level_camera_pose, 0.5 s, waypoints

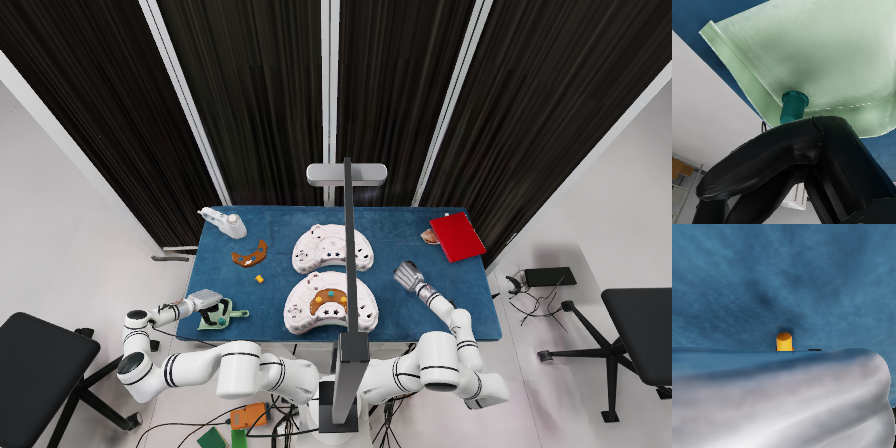R 308 1219 598, 25 90 37, -83 0 56, 44, tips -16 90 124, -29 126 143, -35 81 101, -52 80 94, -58 82 63. L -393 1227 424, 42 81 -42, 47 20 86, 34, tips 9 90 125, 24 118 146, 29 81 93, 42 77 76, 60 72 74. Camera 1278, 2 83 56, 100 -2 0
R577805400525590537417500556044t500500500i500500500m500500500r500500500l500500500 L402807356542581458547520586034t500500500i500500500m500500500r500500500l500500500

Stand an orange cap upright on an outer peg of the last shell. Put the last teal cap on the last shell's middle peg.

R579807404530584546417500555041 L402807356542581458547520586031
